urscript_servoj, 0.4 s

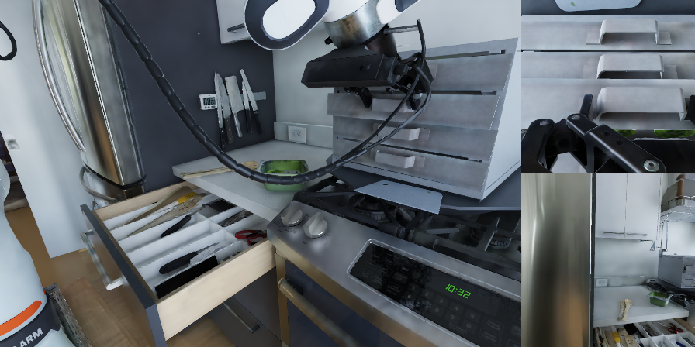R joints -9 -2 -19 -120 34 155 -46, 610 -311 272, 65 -10 -75, 16 99 1, 88. Camera 60 -500 339, 66 67 -33, 69 -72 -7
servoj([-0.1603, -0.0413, -0.3396, -2.0985, 0.5936, 2.7093, -0.8052])
rq_move(1)

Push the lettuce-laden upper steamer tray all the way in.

servoj([-0.1539, 0.0356, -0.3369, -2.0044, 0.6167, 2.6956, -0.8094])
